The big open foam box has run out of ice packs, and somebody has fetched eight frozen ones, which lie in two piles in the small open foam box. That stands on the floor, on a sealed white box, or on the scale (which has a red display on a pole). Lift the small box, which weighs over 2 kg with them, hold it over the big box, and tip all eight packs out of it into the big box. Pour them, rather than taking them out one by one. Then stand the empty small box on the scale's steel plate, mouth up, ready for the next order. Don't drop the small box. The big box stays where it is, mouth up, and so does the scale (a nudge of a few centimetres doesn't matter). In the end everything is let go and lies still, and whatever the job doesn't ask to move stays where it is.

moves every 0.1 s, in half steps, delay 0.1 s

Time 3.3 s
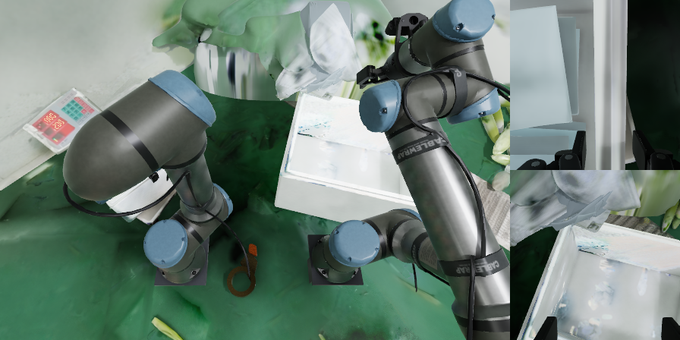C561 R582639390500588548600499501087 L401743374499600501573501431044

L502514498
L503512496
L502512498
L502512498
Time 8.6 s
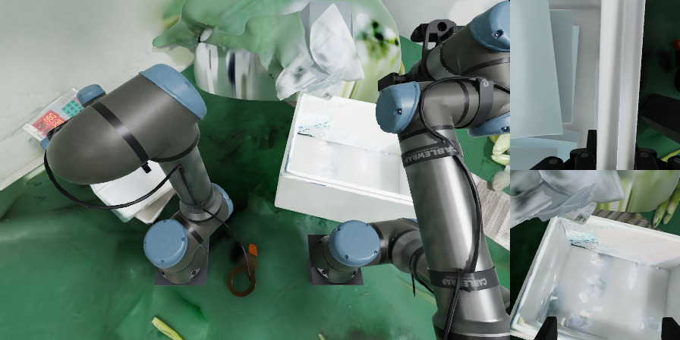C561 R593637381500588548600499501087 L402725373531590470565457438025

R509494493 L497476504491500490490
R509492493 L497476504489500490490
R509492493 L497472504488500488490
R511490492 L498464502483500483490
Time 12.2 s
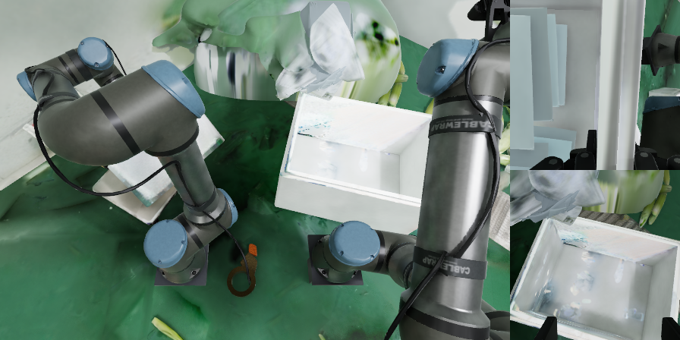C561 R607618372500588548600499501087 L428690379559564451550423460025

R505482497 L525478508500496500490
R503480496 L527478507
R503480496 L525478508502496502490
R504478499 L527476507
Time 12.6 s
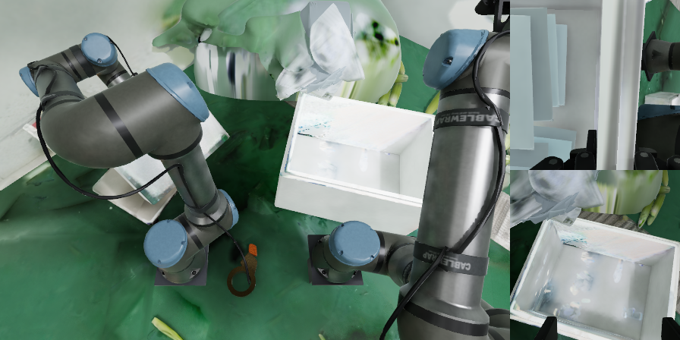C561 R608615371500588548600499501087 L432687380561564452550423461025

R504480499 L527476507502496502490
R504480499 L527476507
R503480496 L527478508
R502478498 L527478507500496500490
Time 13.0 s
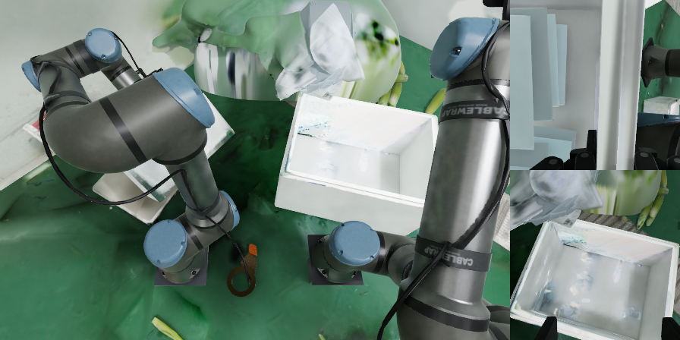C561 R609611371500588548600499501087 L437684381561564453552423462025

R502480498 L525478506
R502480498 L526478504
R502478498 L528478505502498500490
R502476500 L530478505
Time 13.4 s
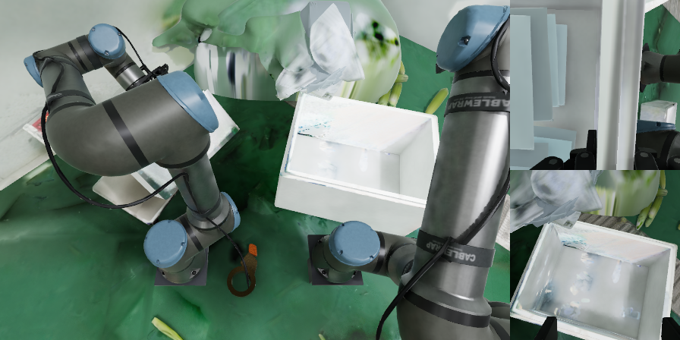C561 R609608370500588548600499501087 L442681382562564454552423463025

R502476500 L527478507502496500490
R502476500 L528478505
R500476500 L527476507
R500476500 L530476505500498500490
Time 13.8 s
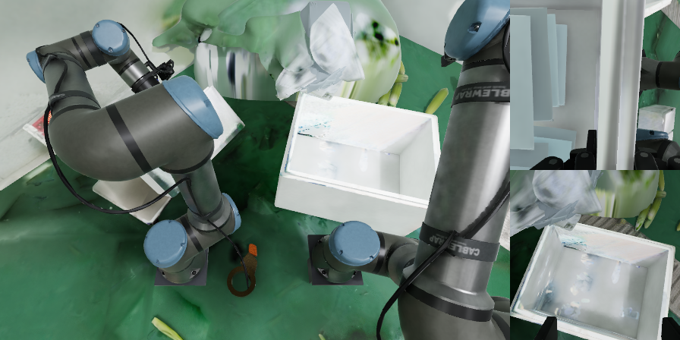C561 R609603370500588548600499501087 L447678383563564456552423463025

R500478498 L528478505502496500490
R502486500 L516486503
R502494500 L506492503
hold
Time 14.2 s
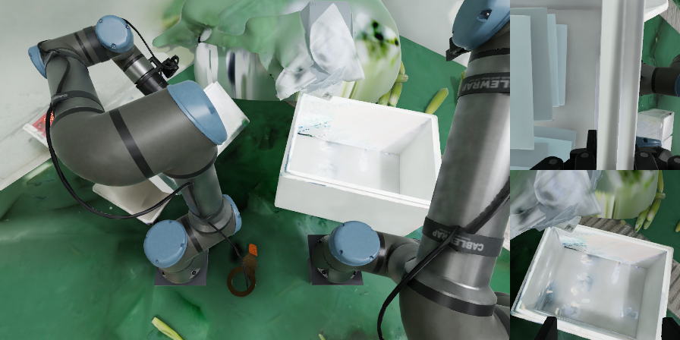C561 R609600370500588548600499501087 L451675384563564457553424463025

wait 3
L512492500
L522486502
L530482503500498500490
L528482503
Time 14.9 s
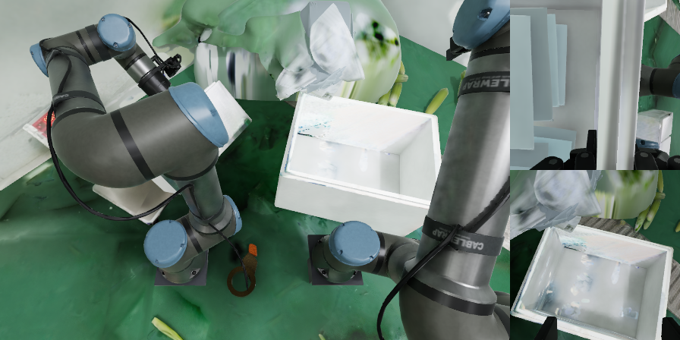C561 R609600370500588548600499501087 L453673384563564457553424464025

L528482503500496500490
L528480503
L528482503
L526482502502498500490
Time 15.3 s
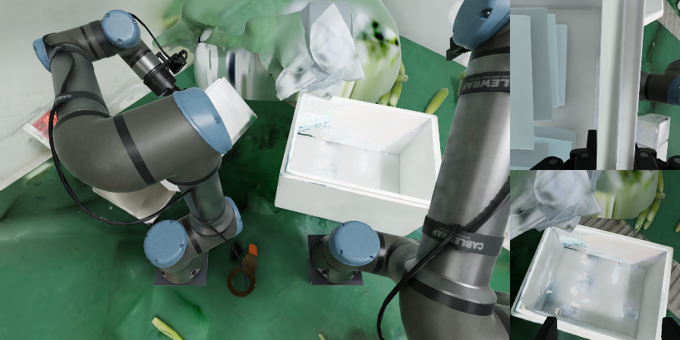C561 R609600370500588548600499501087 L458670384564564458554423465025

L526484502
L526482502
L530482501500498498490
L528482501
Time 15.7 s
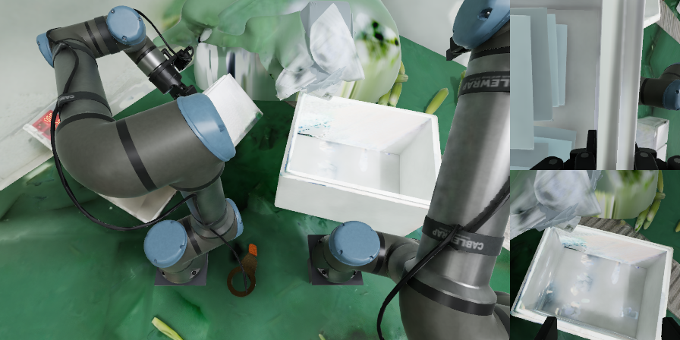C561 R609600370500588548600499501087 L464667384565564459554424465025

L531484499
L528484501500498500490
L530482501
L528482501
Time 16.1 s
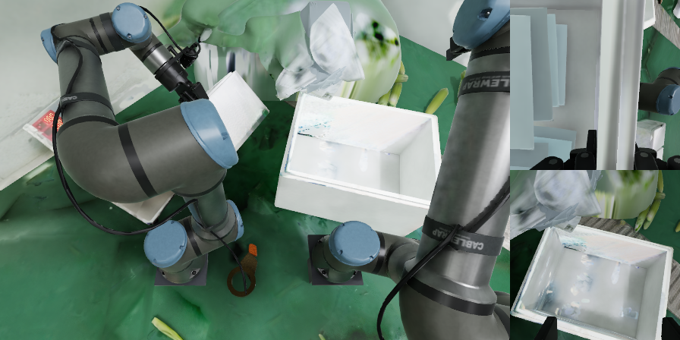C561 R609600370500588548600499501087 L469664384566564460554423466025

L529484499500498498490
L529486499
L529486499
L531486497
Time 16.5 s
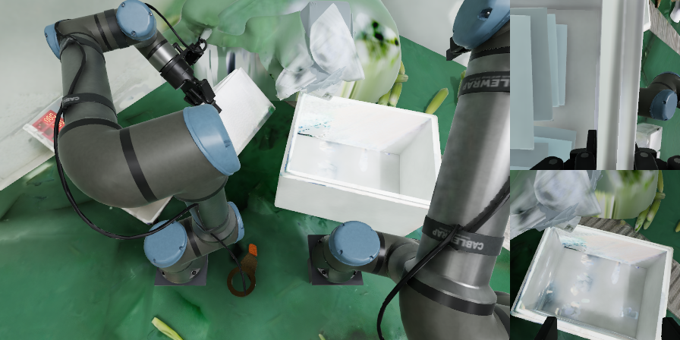C561 R609600370500588548600499501087 L474662384567563461554423466025

L529484499
L531484499500498498490
L531484499
L531484497
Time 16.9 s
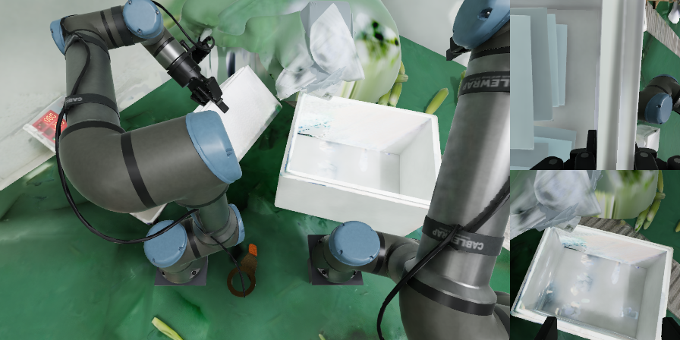C561 R609600370500588548600499501087 L480659383567563461553422467025

L529486497
L529486497498498498490
L531488497
L531486495
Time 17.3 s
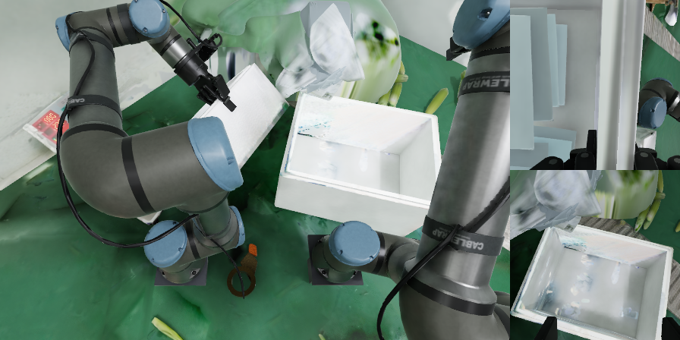C561 R609600370500588548600499501087 L484657383568562461553422468025

L531486497
L531486497
L531486497500500498490
L529488497
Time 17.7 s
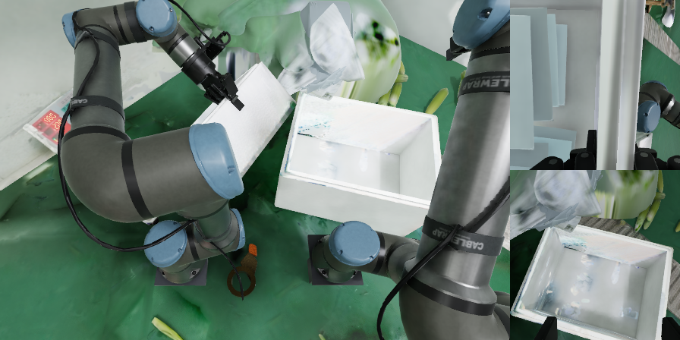C561 R609600370500588548600499501087 L490655382568562461553421468025

L529488497498500498490
L529488497
L531488497
L531490497498498498490
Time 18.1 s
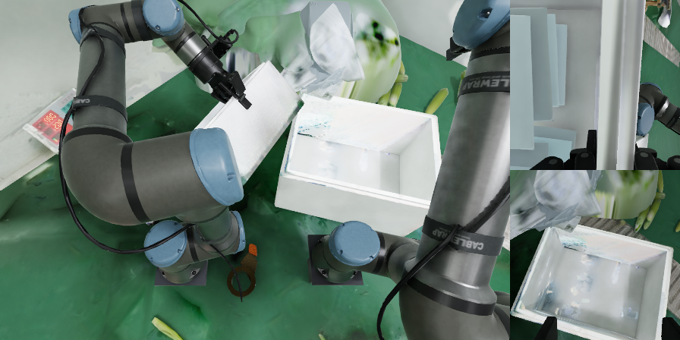C561 R609600370500588548600499501087 L495653381569560460552420469025

L533488495
L531488495
L531488495498500498490
L529490497
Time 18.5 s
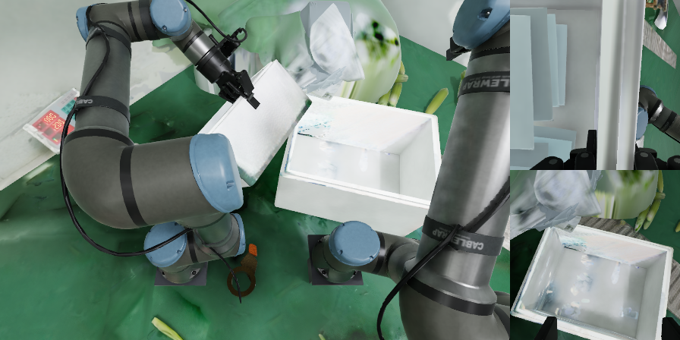C561 R609600370500588548600499501087 L501651380570559460551419470025

L531490497
L531492497498502500490
L533490497
L533490497
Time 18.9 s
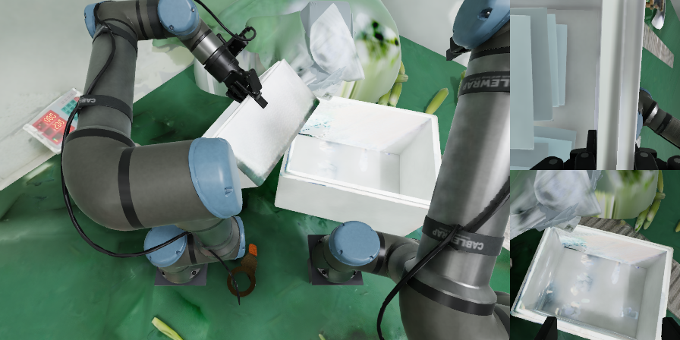C561 R609600370500588548600499501087 L507649379570558458550419471025

L531490497498500498490
L531490499
L533490497
L533492497498500498490
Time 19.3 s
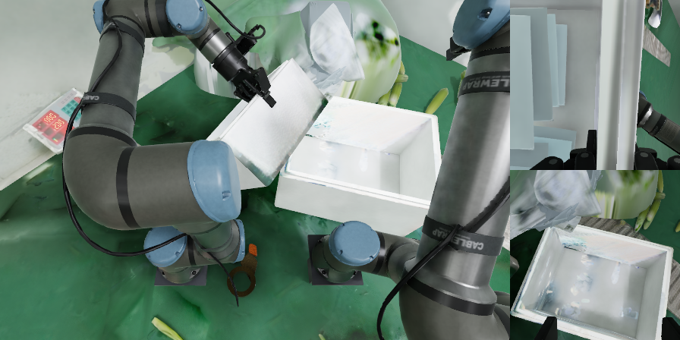C561 R609600370500588548600499501087 L512648378570557457550418471024

L533492499
L531492499498500498490
L533494499498502498490
L533494499
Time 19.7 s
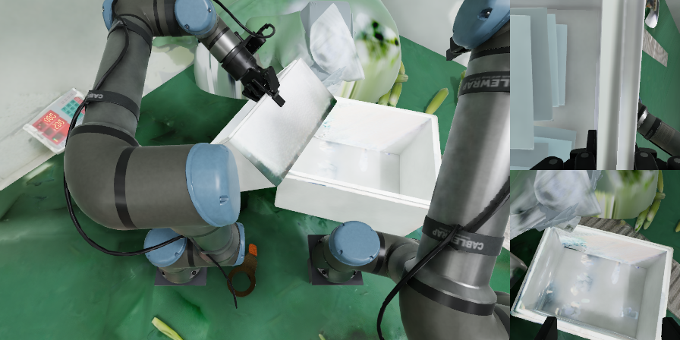C561 R609600370500588548600499501087 L518646377570556457549417472024

L534492502
L533492499498500498490
L532492501
L531494499
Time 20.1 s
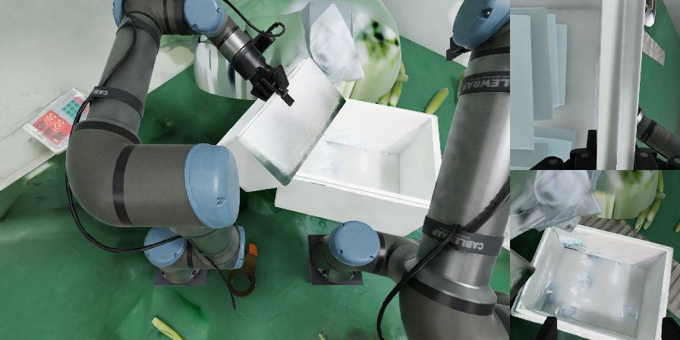C561 R609600370500588548600499501087 L524645377571555455548416472024

L532494501498500498490
L532494503
L534494506498502498490
L534494504
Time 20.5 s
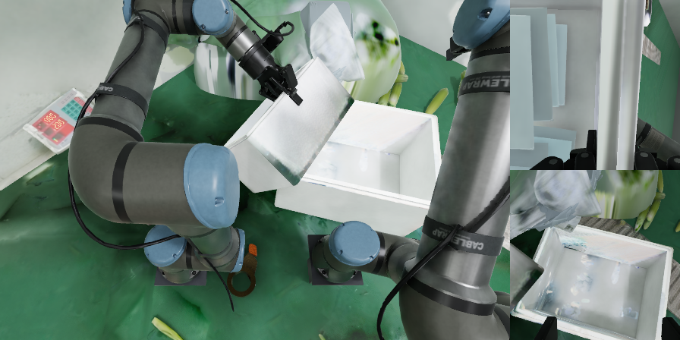C561 R609600370500588548600499501087 L529644377571554454547416473024

L534496504498502498490
L534496504
L534494504499502496490
L534494504
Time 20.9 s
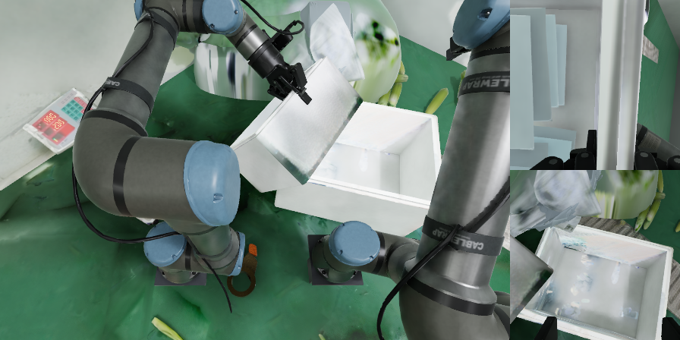C561 R609600370500588548600499501087 L535643377571553453545415473024

L534494504
L534496506498500498490
L534496506
L533498507
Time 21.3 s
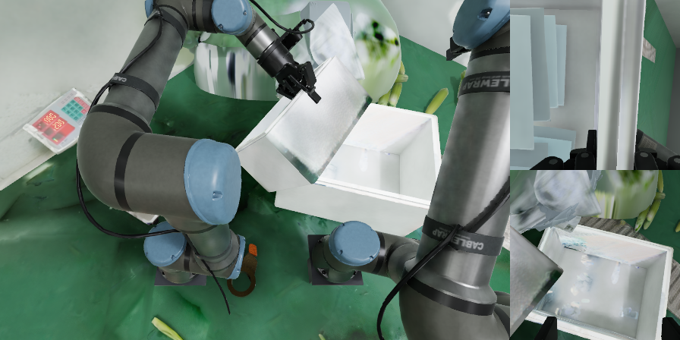C561 R609600370500588548600499501087 L541643377571551452544414474024

L534496506498502498490
L536496506
L536496506
L534498506500500498490
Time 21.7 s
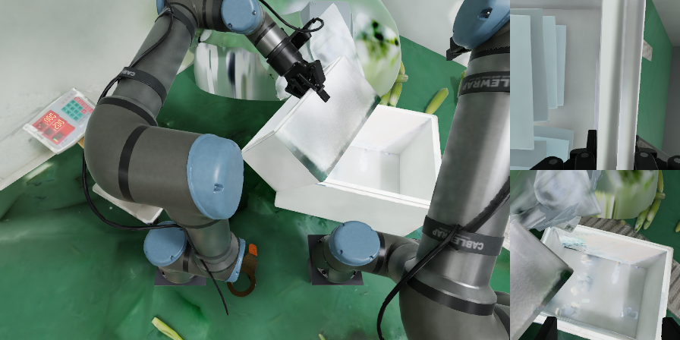C561 R609600370500588548600499501087 L547642378571550450543413474024

L533496507499500496490
L534498506
L535498508499502496490
L534498506
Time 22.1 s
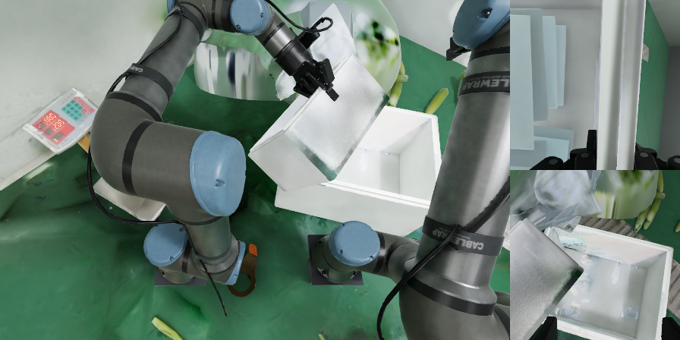C561 R609600370500588548600499501087 L553642378572548450542413475024

L533496507
L534498506
L535498508499500496490
L533498507
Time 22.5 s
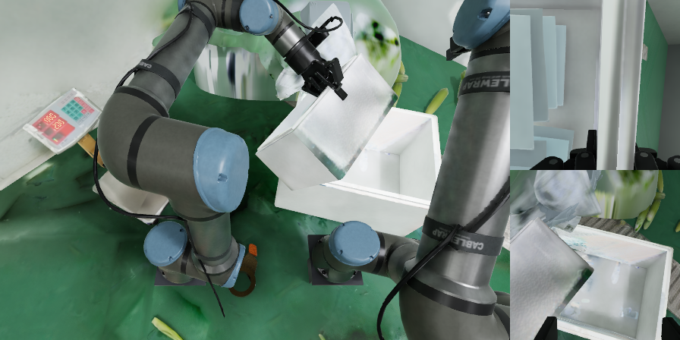C561 R609600370500588548600499501087 L559642379571548449541412475024

L533498507
L534500506501502496490
L536500506
L536498506
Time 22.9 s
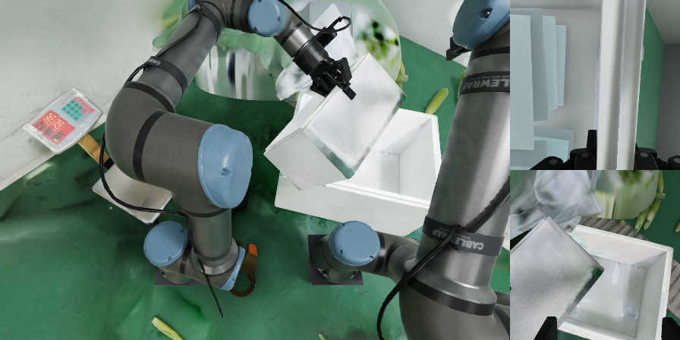C561 R609600370500588548600499501087 L565642380572546448539411475024

L535498508498500498490
L535498508
L535500508499500496490
L534500506499500496490
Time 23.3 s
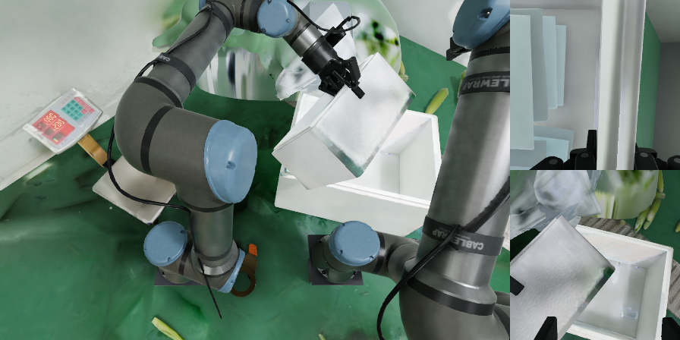C561 R609600370500588548600499501087 L571642381572545447537411476024

L534500506
L534500506499500496490
L536500506499500494490
L536500506499500494490
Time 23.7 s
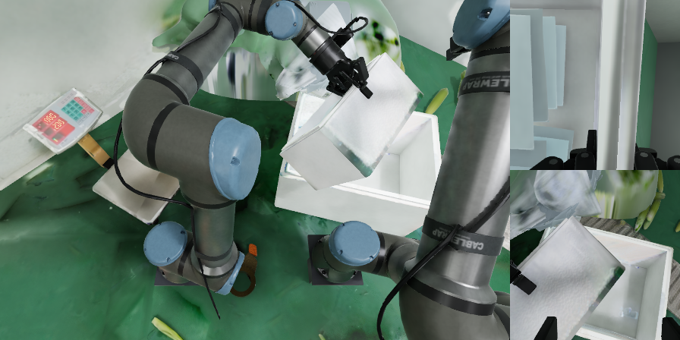C561 R609600370500588548600499501087 L576643381573543446536410476024

L536500506
L534500506499500496490
L536500506
L534500506499502494490
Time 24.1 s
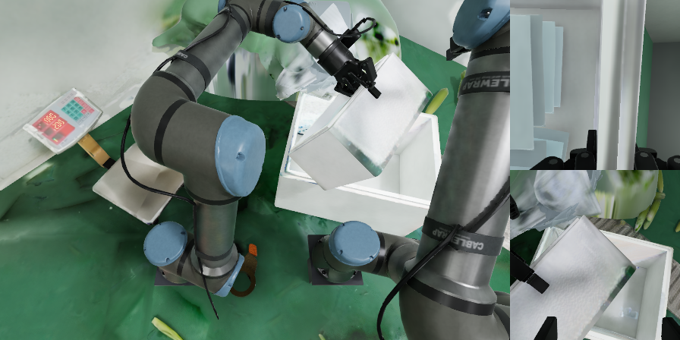C561 R609600370500588548600499501087 L582643382574540446533409477024

L534500506
L534500506499500494490
L536502504
L536502504497500493490
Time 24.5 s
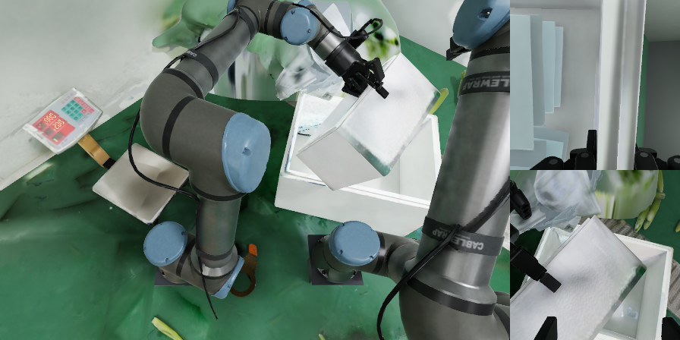C561 R609600370500588548600499501087 L589644382574538445531407478024

L534502504497500493490
L536500506497500493490
L536500506
L534500506499500496490
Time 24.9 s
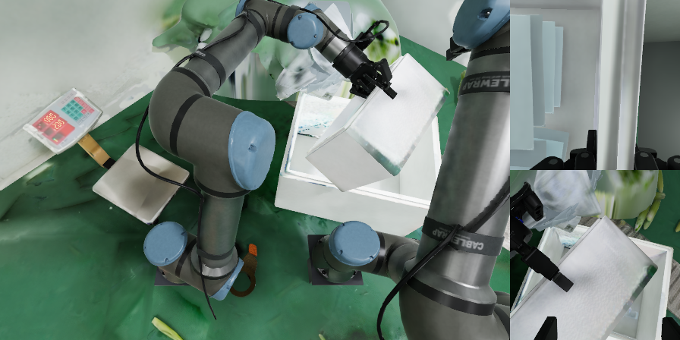C561 R609600370500588548600499501087 L594645383575535444528406479024

L532500503497500493490
L534502506497498491490
L536502506497498491490
L536502506497498491490
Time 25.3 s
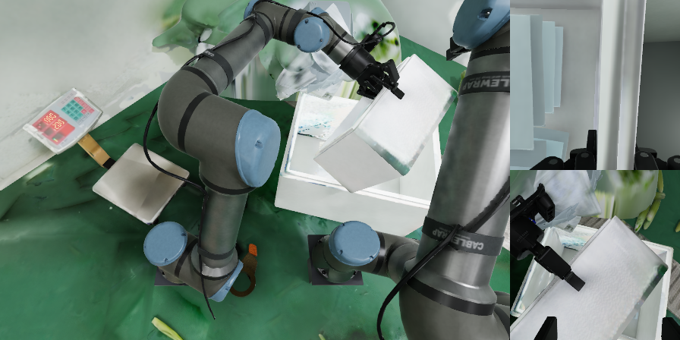C561 R609600370500588548600499501087 L600645383576532444525405481024

L534506504495500493490
L536500506497498491490
L534500506497498491490
L534500506497498493490
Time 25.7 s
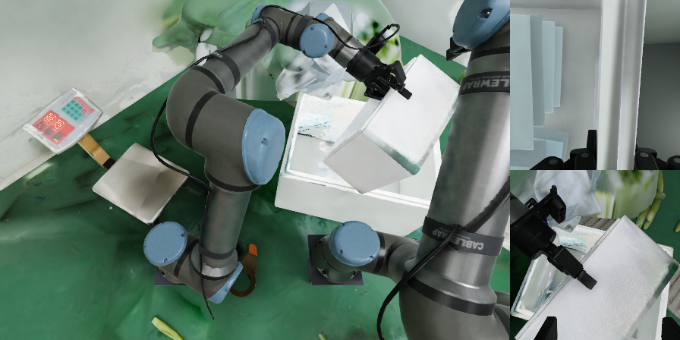C561 R609600370500588548600499501087 L606646384578528443522404483024

L532506505493498493490
L533500509494496489490
L533502509494496487490
L533504509494496487490
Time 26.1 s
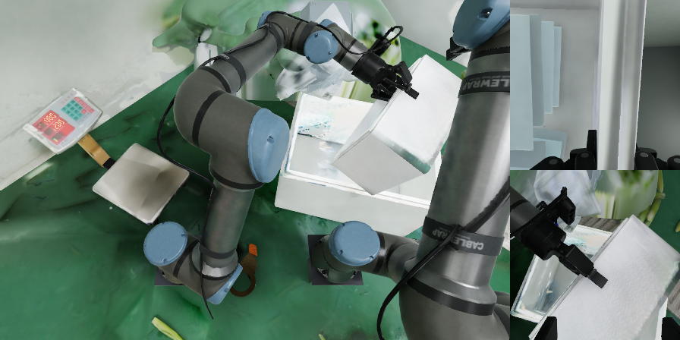C561 R609600370500588548600499501087 L611647385580522444517402487024

L533508509492496489490
L533504509492496489490
L529506509493496491490
L527504510492496487490
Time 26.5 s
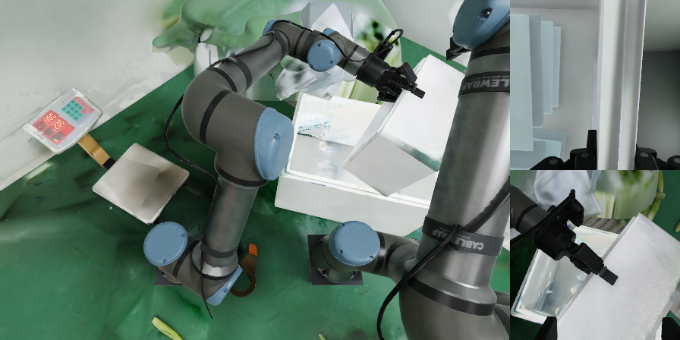C561 R609600370500588548600499501087 L617648387582514445511401491024

L526502516491492482490
L527504519487492480490
L523500518489492482490
L519506519487490478490
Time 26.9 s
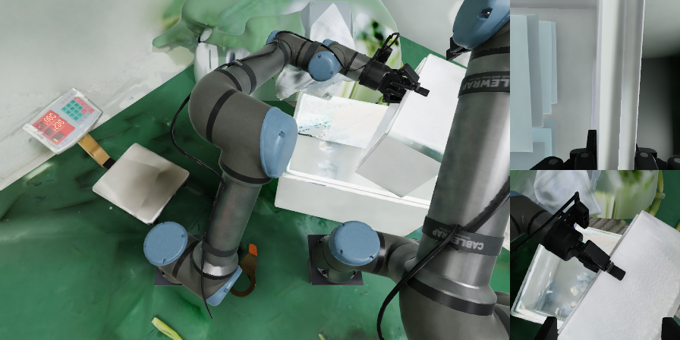C561 R609600370500588548600499501087 L622649390585501448500400499025

L514506525486488473490
L509502522488488476490
L501502518486488475490
L497506518486484471490
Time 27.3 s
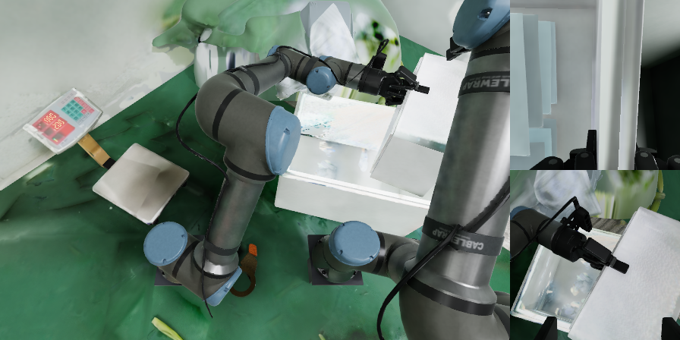C561 R609600370500588548600499501087 L624650393588486454487401505025

L498506514490488476490
L492504511492486476490
L489510506490486476490
L489506504492486476490
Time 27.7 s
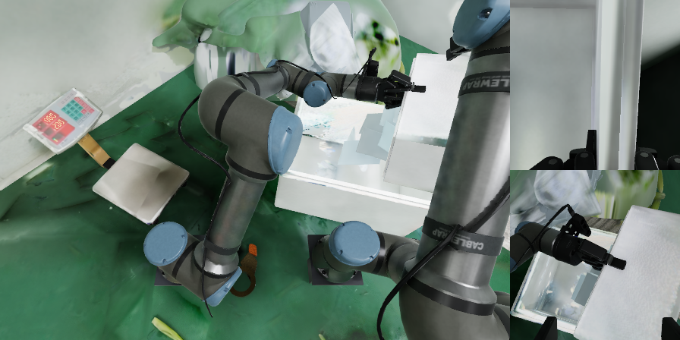C561 R609600370500588548600499501087 L623651395588470463472405510025

L489512502493488483490
L488516500495488483490
L500500500500500500490
L500500500500500500490
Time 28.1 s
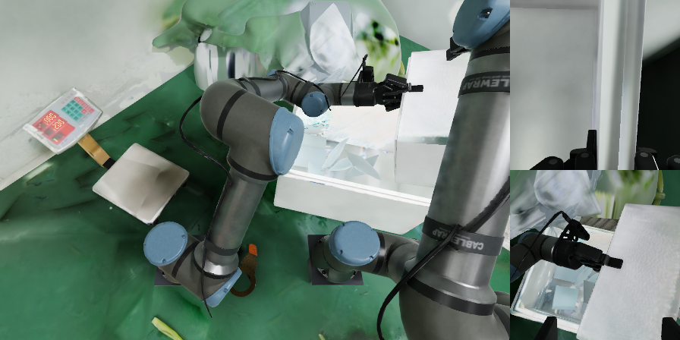C561 R609600370500588548600499501087 L622651396586459470461409511024

L508494501503506509490
hold
L498504498
L498506498
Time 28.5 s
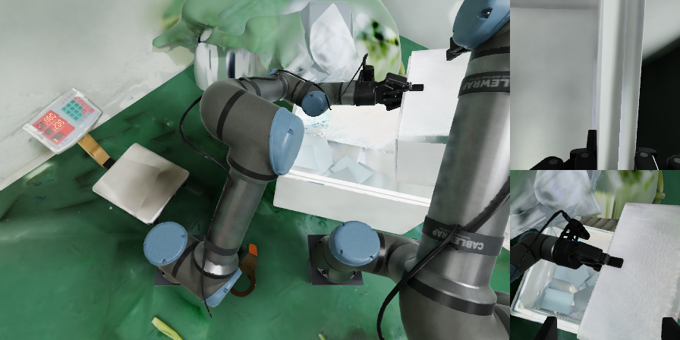C561 R609600370500588548600499501087 L622650396586461468463408511024

L498506498
hold
hold
hold
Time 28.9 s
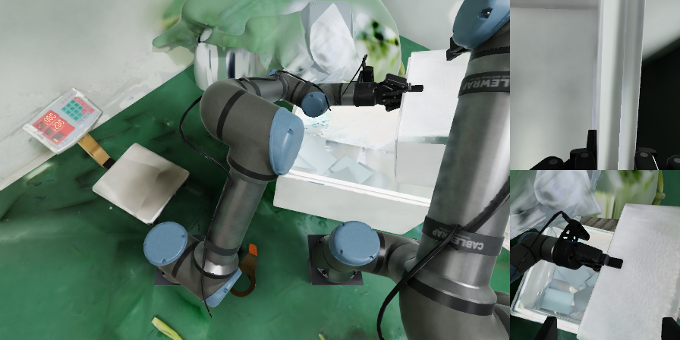C561 R609600370500588548600499501087 L622651396586461468463408511024

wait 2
L496506499499496496490
L494510501495494491490
L492512501494492487490
L492512501494492487490
L492514501496492489490
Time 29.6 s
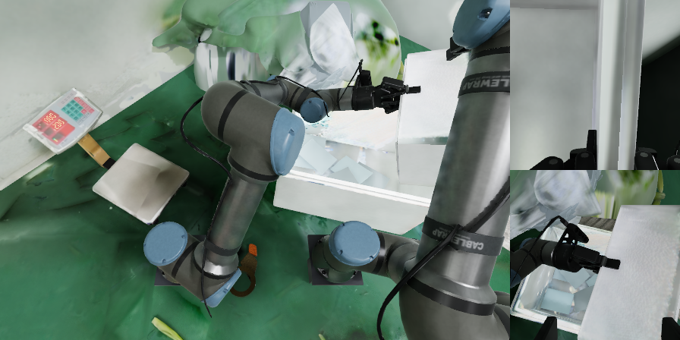C561 R609600370500588548600499501087 L621652396585454473456411512024

L496510501497496493490
L496508499497496493490
L494508499497494491490
L492508499496490489490
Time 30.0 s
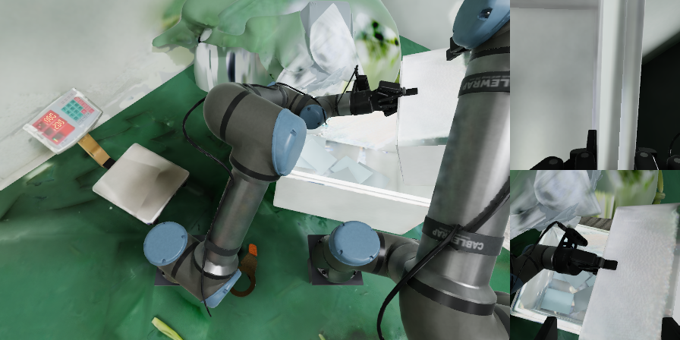C561 R609600370500588548600499501087 L620653396583450476452413512024

L494508501498492489490
L496508499498492489490
L496508501498494489490
L496508499497496493490
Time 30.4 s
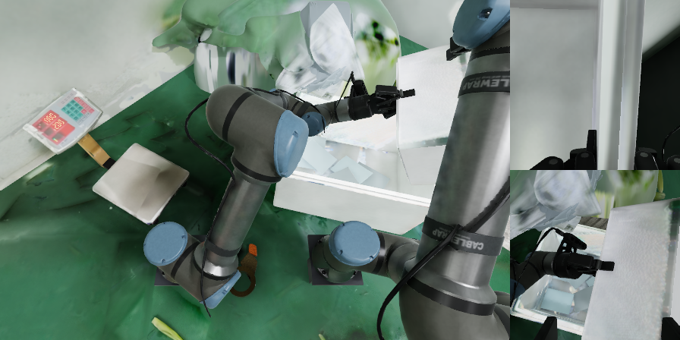C561 R609600370500588548600499501087 L618654395581444482445417510024

L496506501497496495490
L498506500499496494490
L498506500499494492490
L496506499499494492490
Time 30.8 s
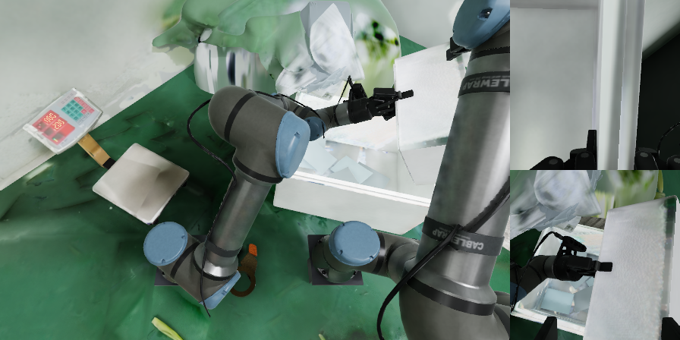C561 R609600370500588548600499501087 L618654395579440484441420509024

L496506499497494493490
L496506499497494493490
L498508500497496493490
L496508499499494492490
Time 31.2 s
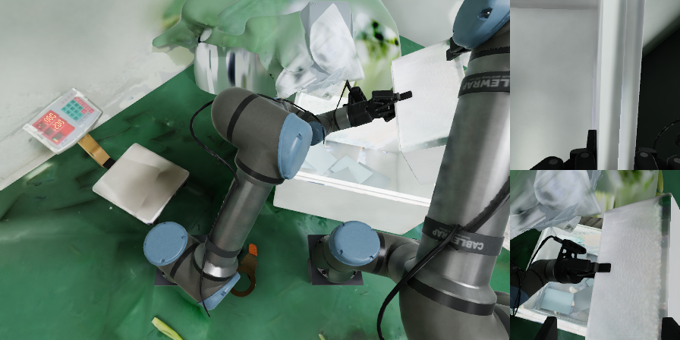C561 R609600370500588548600499501087 L617655395576437488437423508024

L496508499499496492490
L498506500499496496490
L500506500498498498490
L500506500498498498490
